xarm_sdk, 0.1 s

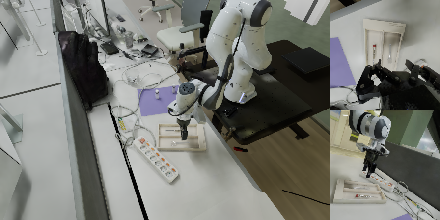R 487 160 109, -1 0 -100, 34 94 0, 88. Camera 826 691 1018, -26 -60 -75, -92 40 0
arm.set_servo_cartesian([487.3, 160.2, 109.0, -180.0, -0.4, 160.3])
arm.set_gripper_position(844)

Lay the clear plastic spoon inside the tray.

finish()
